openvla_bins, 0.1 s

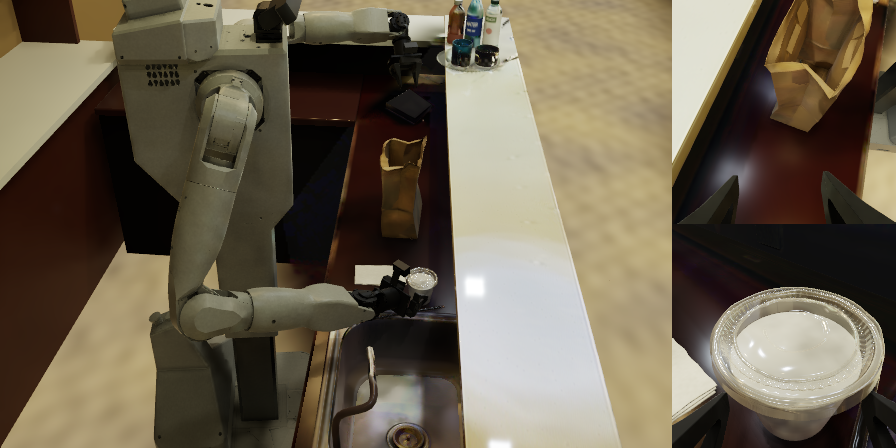R 213 188 1978, 71 -11 70, 67 42 -61, 80. L 237 -457 2347, 13 98 -17, -98 11 -15, 50. Base. Head -6 57. Camera 1495, 0 -83 -56

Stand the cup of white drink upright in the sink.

131 127 130 128 128 128 226 128 128 128 128 128 128 140 128 128 128 128 128
